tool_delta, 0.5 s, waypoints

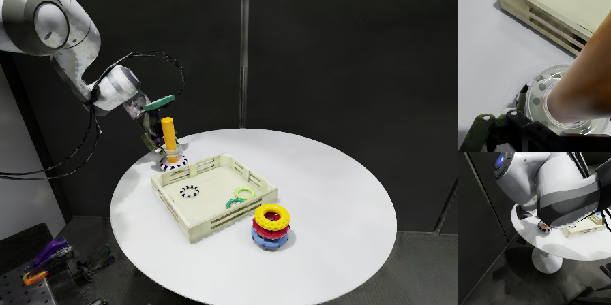R -210 464 852, 57 79 -25, -35 -4 -94, 84. Camera 531, 0 48 88, 100 0 0

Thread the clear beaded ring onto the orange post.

R485490520505502502460
